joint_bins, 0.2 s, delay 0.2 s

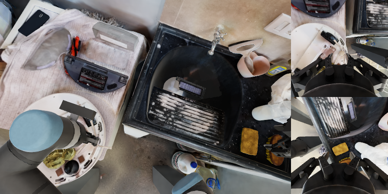R joints -235 -109 123 -103 -90 -105, 306 -505 360, 0 0 -100, 76 -64 0, 74. L joints -224 -108 131 -116 -95 -23, 326 149 306, -3 -11 -99, -35 -93 11, 46. Camera 311 17 935, 23 -12 -97, -3 -99 12

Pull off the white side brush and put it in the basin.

128 128 128 128 128 128 222 128 128 127 129 128 128 138
